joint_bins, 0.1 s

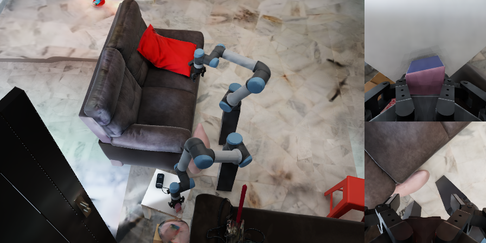R joints -204 -118 117 -88 -90 18, 318 -248 910, -2 1 -100, -68 -73 0, 85. L joints -152 -35 110 -165 -82 88, 399 655 393, -7 11 -99, -87 -50 1, 44. Camera 253 1661 3057, 6 -56 -82, -99 -10 0

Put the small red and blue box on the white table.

128 128 128 128 128 128 255 128 129 128 128 128 128 133
